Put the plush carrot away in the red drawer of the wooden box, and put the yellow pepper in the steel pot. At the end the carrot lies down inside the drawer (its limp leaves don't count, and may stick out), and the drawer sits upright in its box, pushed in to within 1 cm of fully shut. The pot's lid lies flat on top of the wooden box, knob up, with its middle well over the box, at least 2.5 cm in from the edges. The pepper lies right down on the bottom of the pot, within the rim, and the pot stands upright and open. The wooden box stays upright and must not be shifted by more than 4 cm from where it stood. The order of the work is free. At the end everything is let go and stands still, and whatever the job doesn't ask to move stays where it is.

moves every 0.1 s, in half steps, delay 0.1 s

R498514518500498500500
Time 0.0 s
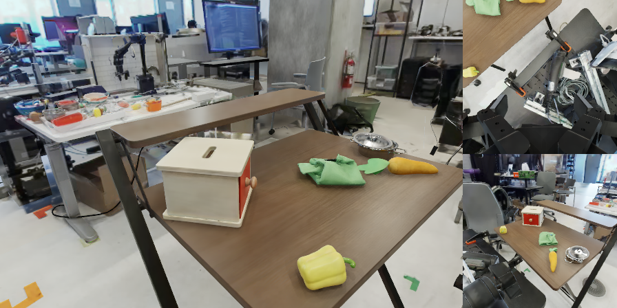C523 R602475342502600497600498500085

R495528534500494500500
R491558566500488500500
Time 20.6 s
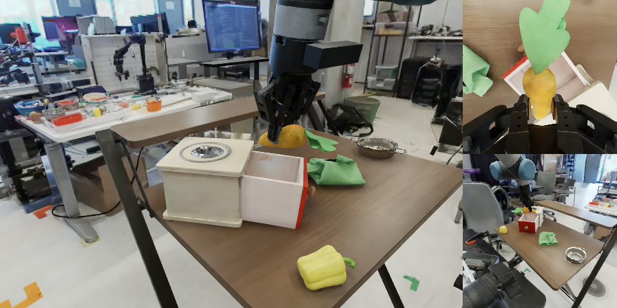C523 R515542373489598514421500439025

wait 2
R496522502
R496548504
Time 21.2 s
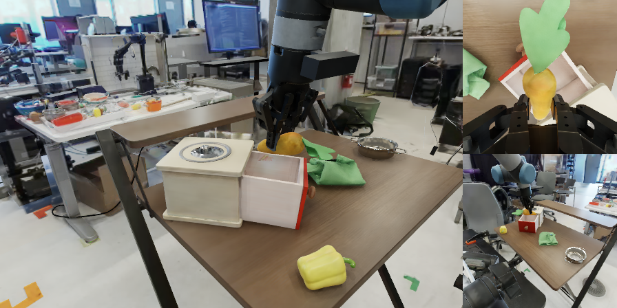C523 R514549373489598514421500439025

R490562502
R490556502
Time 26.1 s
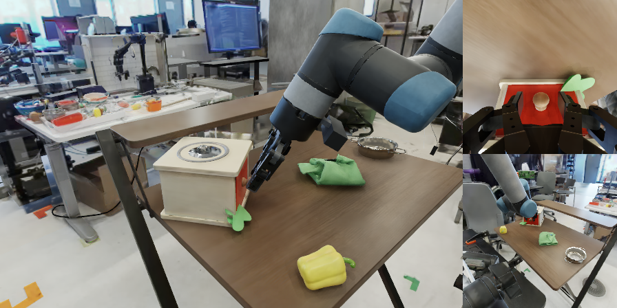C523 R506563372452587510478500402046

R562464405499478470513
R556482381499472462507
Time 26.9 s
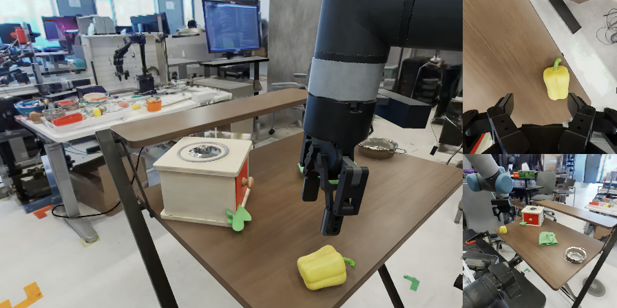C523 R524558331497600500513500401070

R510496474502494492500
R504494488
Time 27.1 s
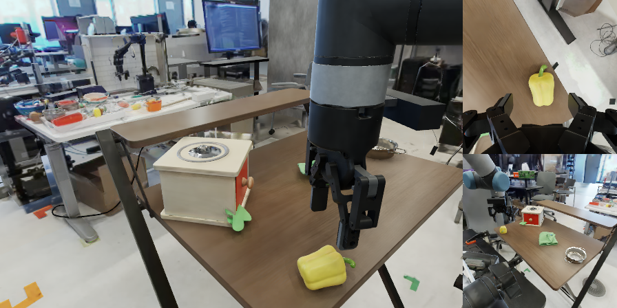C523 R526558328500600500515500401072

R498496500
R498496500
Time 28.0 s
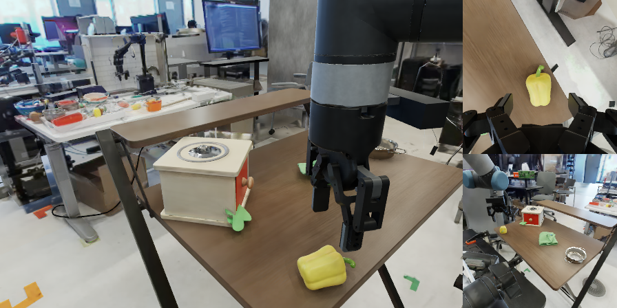C523 R525558328500600500516500401072

R498558502500488500500
R498560502498490500500
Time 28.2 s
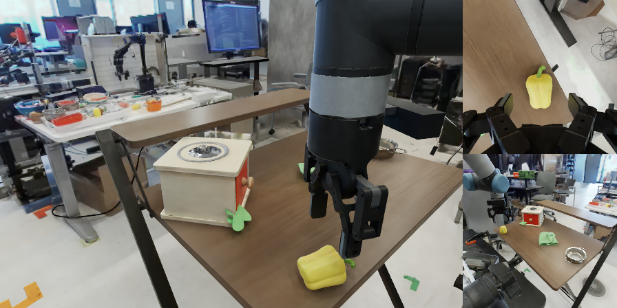C523 R525563328500600500520500402072

R498558502
R500554500
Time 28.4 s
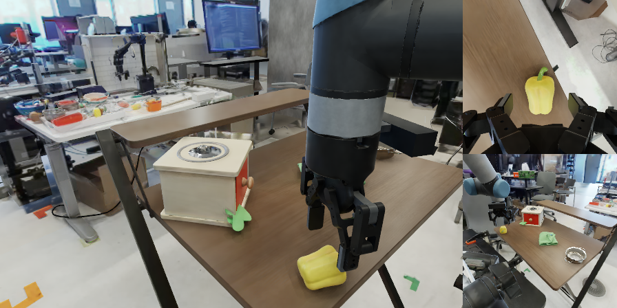C523 R525568328500600500522500403072

R500544500500500500487
R500536500500500500487
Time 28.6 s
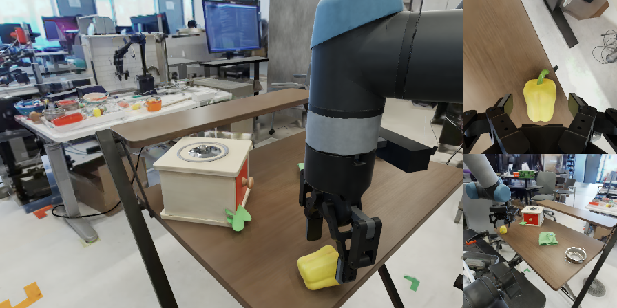C523 R525572328500600500522500403071

R500522500500500500488
R500512500
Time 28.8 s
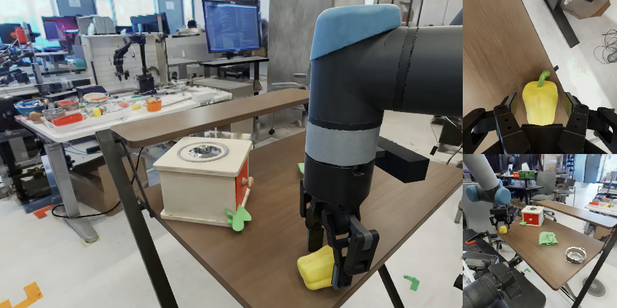C523 R525574328500600500522500403059

hold
hold
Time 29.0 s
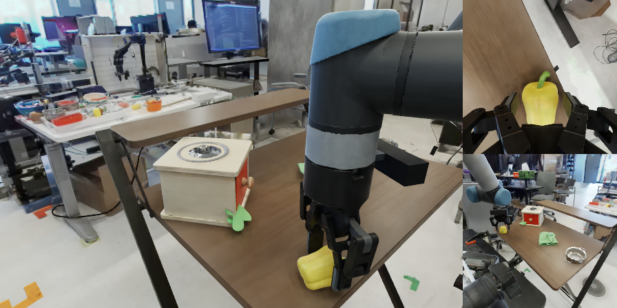C523 R525574328500600500522500403059

hold
hold
hold
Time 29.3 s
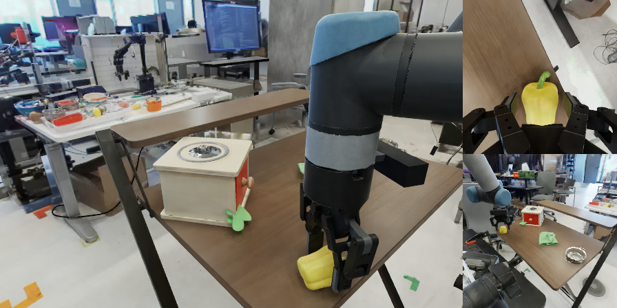C523 R525575328500600500522500403059

hold
hold
R500500500500500500460
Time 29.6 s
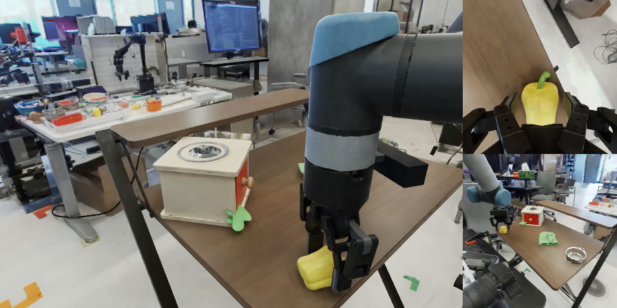C523 R525575328500600500522500403059

R500500500500500500460
R500500500500500500460
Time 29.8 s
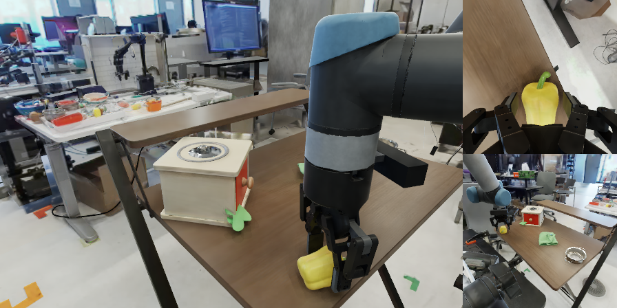C523 R525575328500600500522500403043

R500500500500500500460
R502476502500500500461
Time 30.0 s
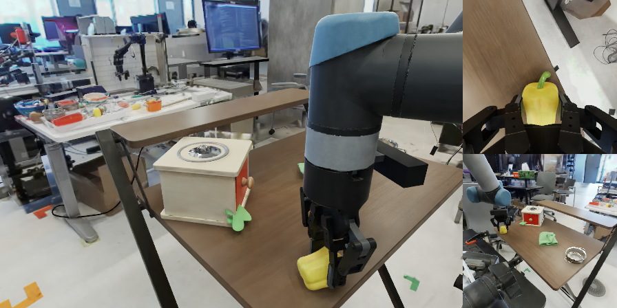C523 R525575328500600500522500403039

R502454502500500500461
R512422520500500500461
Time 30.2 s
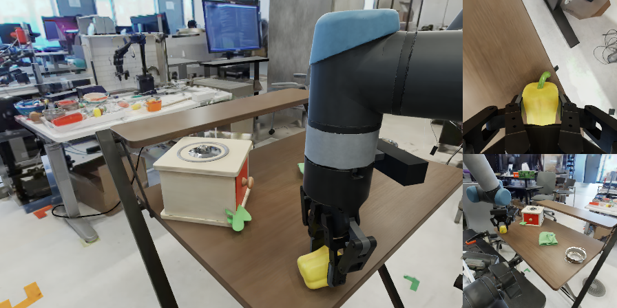C523 R525571328500600500523500403039

R523412538
R545424577
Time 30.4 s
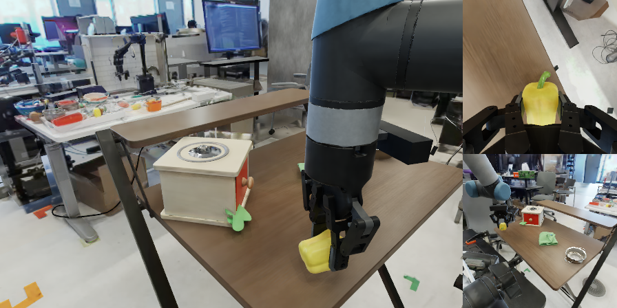C523 R526564331500600500523500403039

R562446601
R574468619
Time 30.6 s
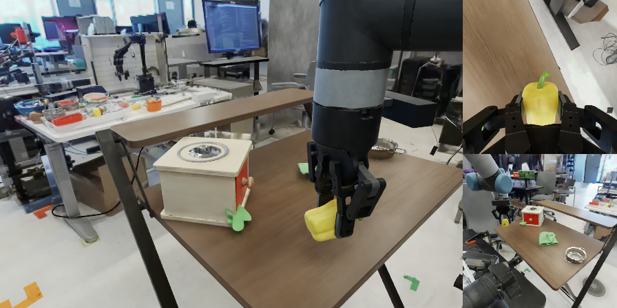C523 R531559340500600500523500403039

R574472619
R574480619
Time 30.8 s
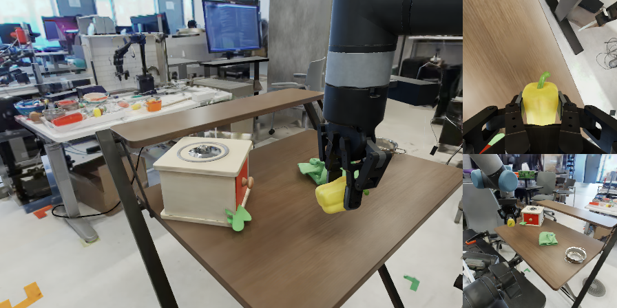C523 R537556351500600500523500403039

R574482619
R572484621
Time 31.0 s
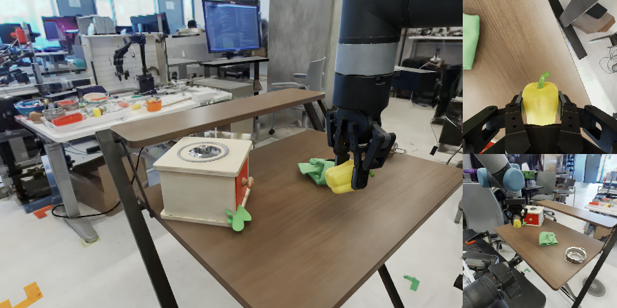C523 R544555361500600500523500403039

R572486623
R572488625
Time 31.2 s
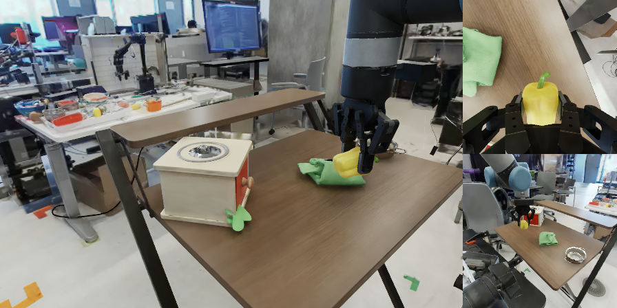C523 R550554372500600500523500403039

R572494623
R572498623
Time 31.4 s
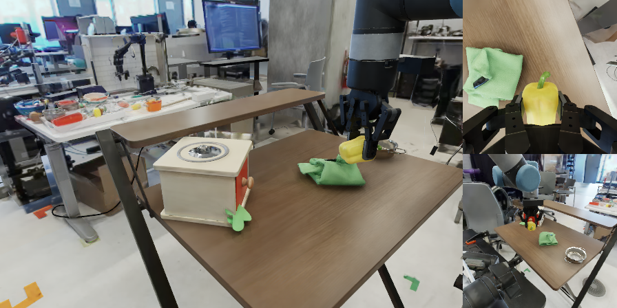C523 R557553384500600500523500403039

R572502623
R574504623
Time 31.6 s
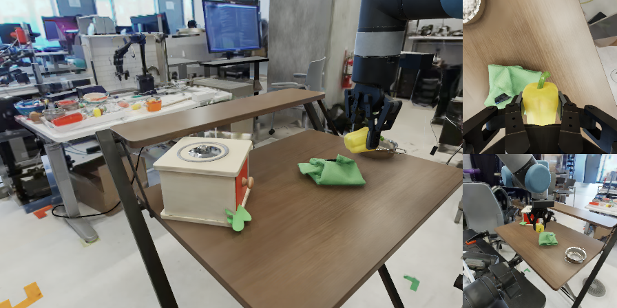C523 R563553395500600500523500403038

R574504623
R574506621
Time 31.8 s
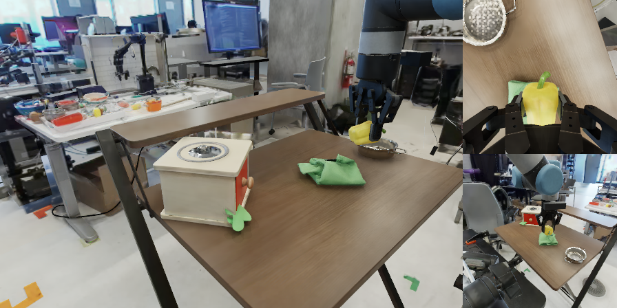C523 R570553406500600500523500403038

R572508621
R566510611
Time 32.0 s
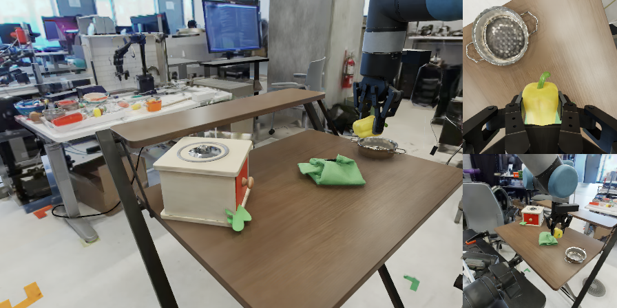C523 R576554417500600500523500403038

R562510603
R545508575
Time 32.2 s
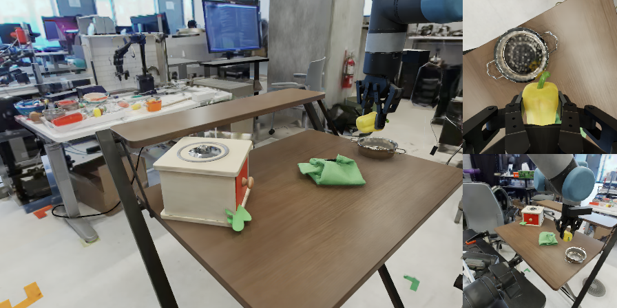C523 R581555427500600500523500403038

R533506551
R516502522
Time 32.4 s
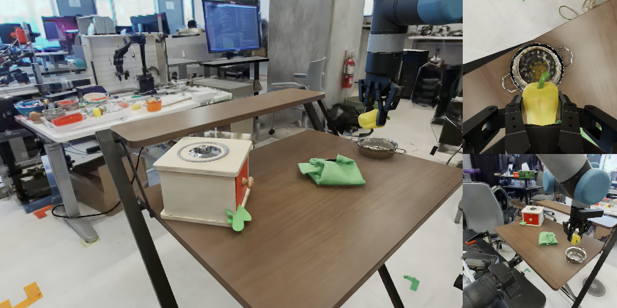C523 R585555432500600500523500403038

R510500510
hold
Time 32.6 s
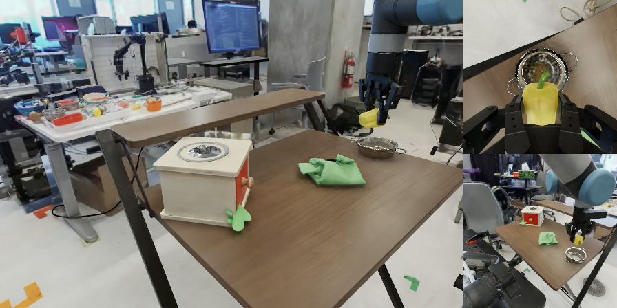C523 R585555433500600500523500403038

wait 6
R508524500
R518546500
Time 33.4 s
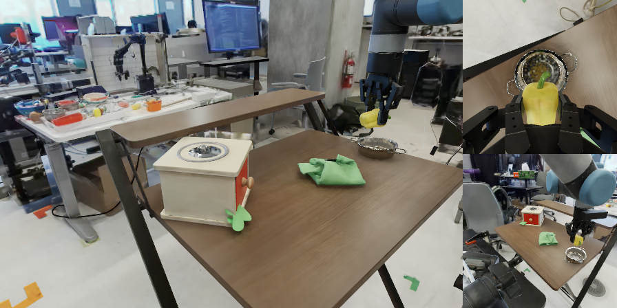C523 R586556433500600500523500403038

R522566500
R518568500
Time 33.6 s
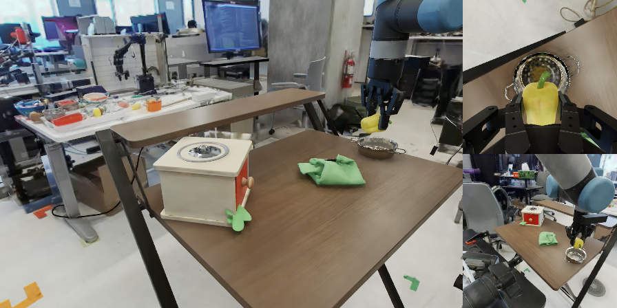C523 R588562434500600500522500403038

R510562498
R506554496
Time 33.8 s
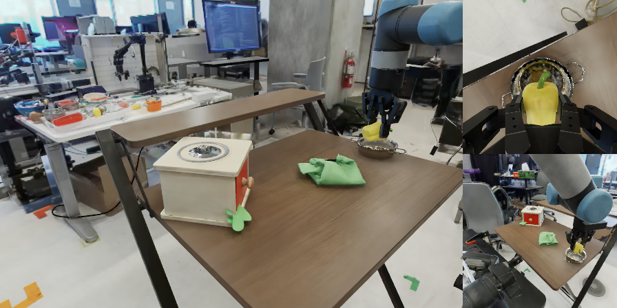C523 R589567434500600500522500403038

R502542494
R502536494
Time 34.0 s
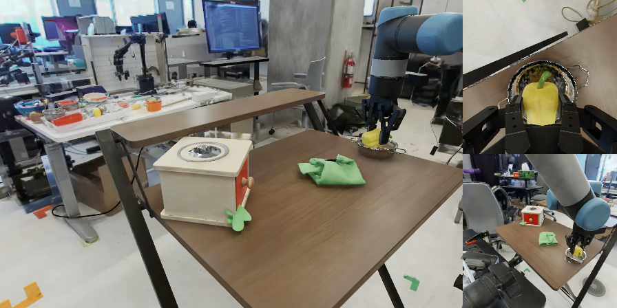C523 R589571434500600500522500403038

R500522494
R500512494
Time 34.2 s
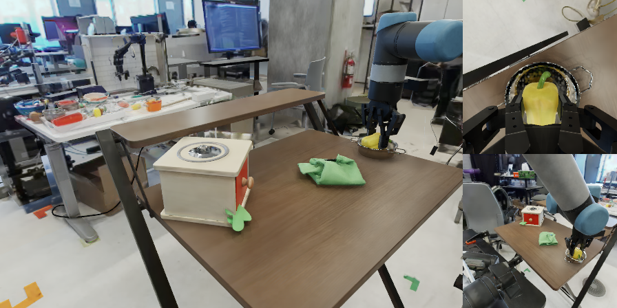C523 R589573434500600500522500403038

R500506496
R500504496
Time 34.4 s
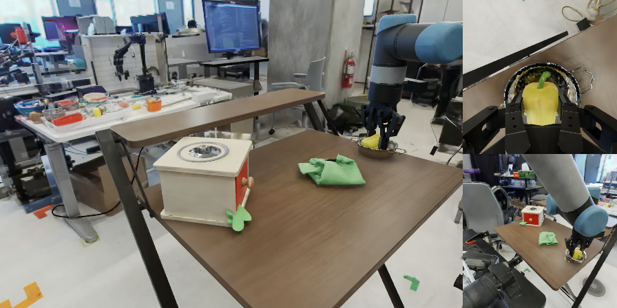C523 R589573434500600500522500403038

R500504496
hold
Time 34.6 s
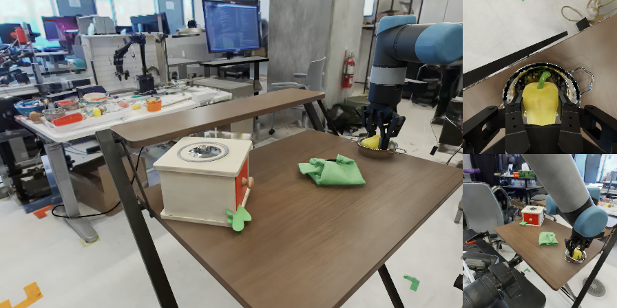C523 R589574433500600500522500403038

hold
hold
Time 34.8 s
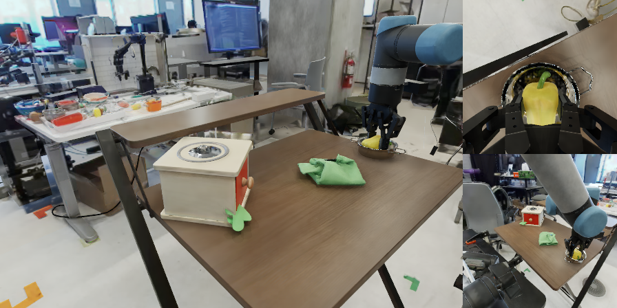C523 R589574433500600500522500403038

R500500500500500500514
R500498500500500500510
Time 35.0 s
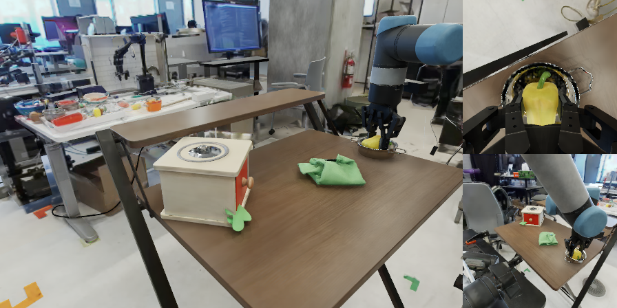C523 R589574433500600500522500403038

R500476500500500500510
R500452500500500500506
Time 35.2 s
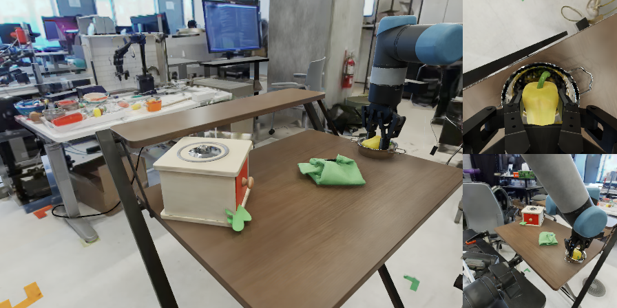C523 R589573433500600500522500403049

R502418498500500500506
R506400494500500500507
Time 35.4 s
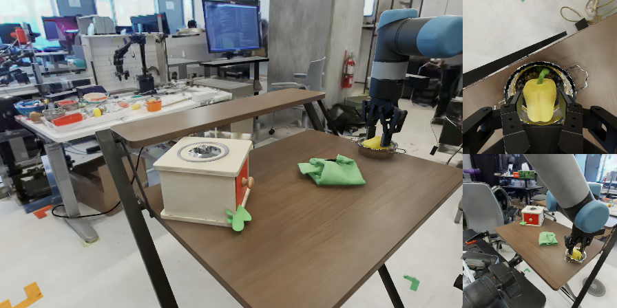C523 R589567433500600499522499403048

R512386488502500500528
R518384484502500500521
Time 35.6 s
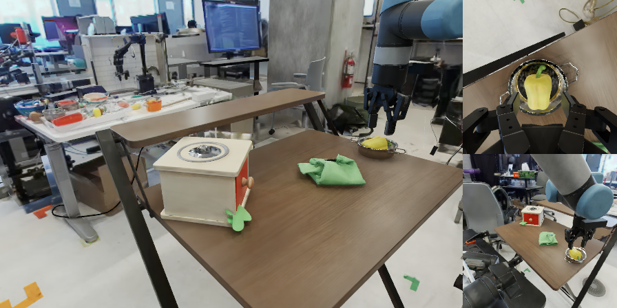C523 R590557432500600499523499403056

R518408484502500500529
R516432488500500500516
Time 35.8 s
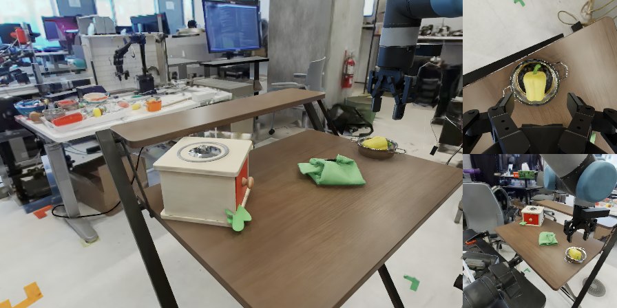C523 R592548430500600500523500403076

R508468494500500500509
R506482500
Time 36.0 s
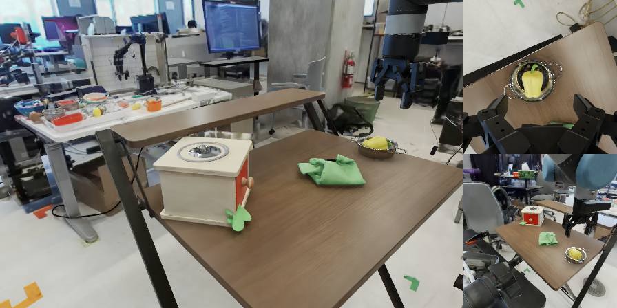C523 R592544429500600500523500403085

R502496502
R502496502
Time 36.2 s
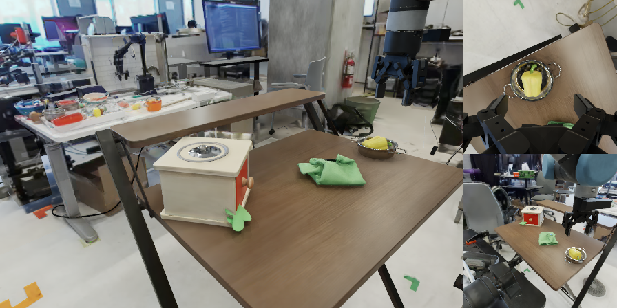C523 R593544429500600500523500403085

R502496502
R502496502
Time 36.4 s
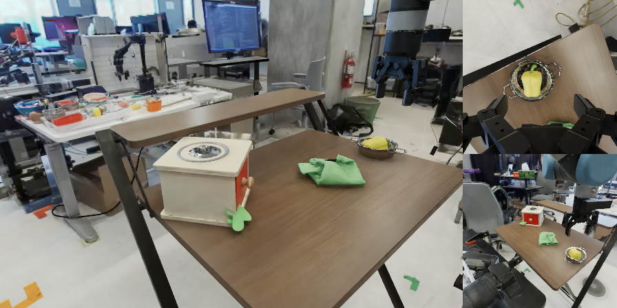C523 R593544429500600500523500403085

R500496502
hold
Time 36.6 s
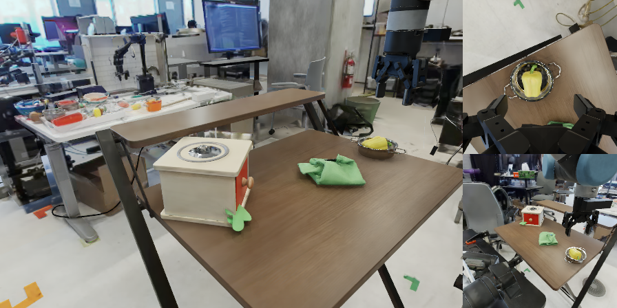C523 R593544430500600500523500403085

hold
hold
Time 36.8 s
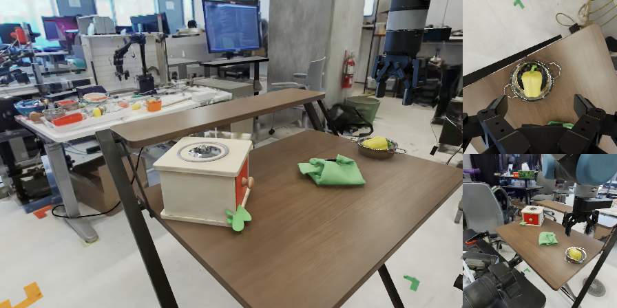C523 R593544430500600500523500403085

hold
hold
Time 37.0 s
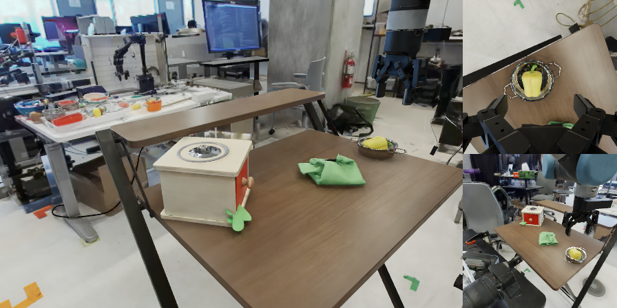C523 R593544430500600500523500403085

hold
hold
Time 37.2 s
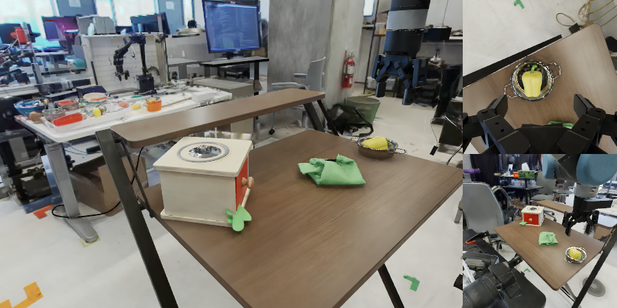C523 R593544430500600500523500403085

done
